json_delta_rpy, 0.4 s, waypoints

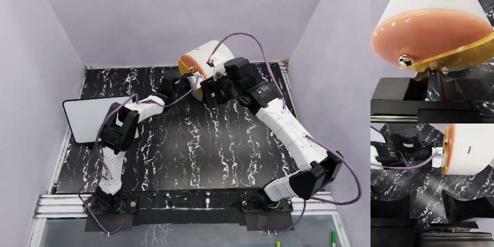R 327 -86 296, 64 48 -60, 59 -81 0, 70. L 527 -14 141, 71 -64 -28, -65 -45 -61, 23. Camera -187 11 955, 51 0 -86, -1 -100 -1

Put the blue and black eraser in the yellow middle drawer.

{"left": {"position": {"x": 3.6, "y": -5.3, "z": -0.1}, "rotation": {"roll": -0.1, "pitch": -0.3, "yaw": 0.3}, "grip": 0.00}}
